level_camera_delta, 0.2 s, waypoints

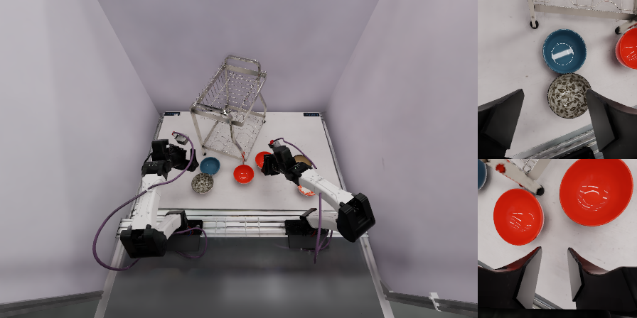R 126 852 456, -41 70 59, 91 26 33, 35. L -253 779 458, 33 67 66, 93 -14 -33, 85. Camera 982, -1 86 52, 100 2 0

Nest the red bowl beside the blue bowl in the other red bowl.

R468495531511513503501 L500500500
